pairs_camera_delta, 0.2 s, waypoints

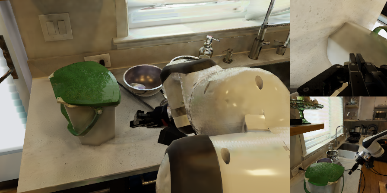R -37 93 873, -75 27 61, -67 -31 -68, 3. Camera 770, 1 -76 -64

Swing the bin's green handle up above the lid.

position x=-29 y=+26 z=-19 rotation rx=+6.0 ry=+6.3 rz=-7.5 grip=-2
